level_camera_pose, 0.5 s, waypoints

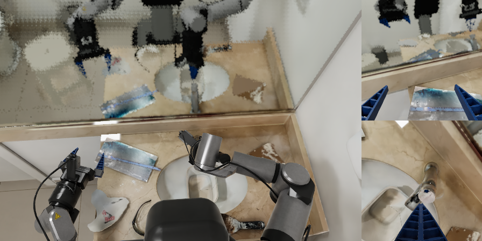R 76 1115 441, -3 92 40, 63 -29 72, 0. L -360 1043 404, 20 26 95, 98 1 -21, 101. Camera 1259, -1 89 46, 100 1 0
R519779360497592540563471572000 L410761351520526595598501479101

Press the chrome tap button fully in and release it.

R519780362497591541563470571000
